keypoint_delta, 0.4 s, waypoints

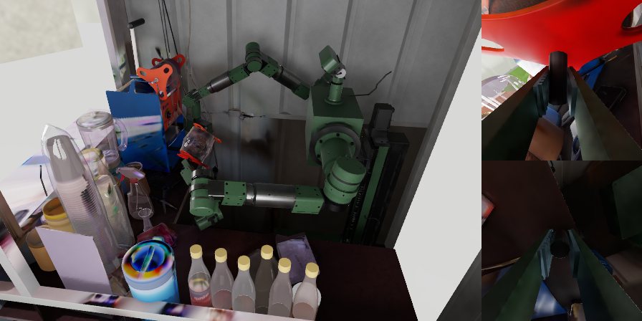R -212 875 1406, 0 100 1, 81 1 -58, 18. L -227 777 1113, -51 -20 84, 43 79 45, 17. Camera 905, 0 56 83, 100 0 0

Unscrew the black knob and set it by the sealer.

R501505501515500488486500509 L500500500493486492508514508
